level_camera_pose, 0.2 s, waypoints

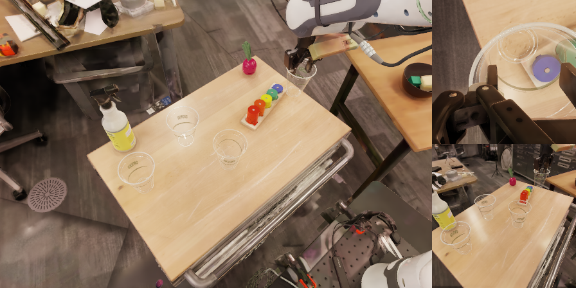R 268 655 688, 0 100 0, -92 0 -39, 56. Camera 768, 0 84 54, 100 0 0
R567664422500600500408500461056

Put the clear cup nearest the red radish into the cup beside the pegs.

R563642419500600500408499461056
